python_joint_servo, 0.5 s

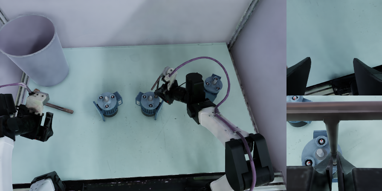R joints 17 96 56 13 -41 -18, 395 -75 155, 45 83 -34, 88 -48 1, 7. L joints 22 59 59 -66 16 33, 199 355 175, 48 -12 -87, -25 -97 0, 70. Camera -41 -21 926, 47 0 -88, 4 -100 2
right.servo_j([0.289, 1.668, 0.982, 0.222, -0.721, -0.311])
right.gripper.move(0.007)
left.servo_j([0.377, 1.031, 1.030, -1.153, 0.278, 0.574])
left.gripper.move(0.070)

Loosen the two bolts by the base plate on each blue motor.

right.servo_j([0.187, 1.854, 1.312, -0.392, -1.171, -0.805])
right.gripper.move(0.000)
